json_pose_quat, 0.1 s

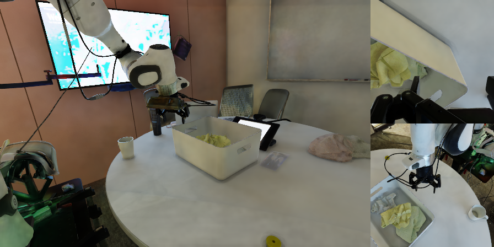R 613 170 223, 25 29 -92, -65 76 6, 88. Camera 225 -549 473, 50 81 -30, 84 -54 -6
{"arm": {"position": [0.613, 0.170, 0.223], "rotation": [0.172, -0.335, 0.922, 0.094], "gripper": 0.088}}

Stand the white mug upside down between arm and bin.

{"arm": {"position": [0.538, 0.210, 0.214], "rotation": [0.183, -0.498, 0.839, 0.125]}}
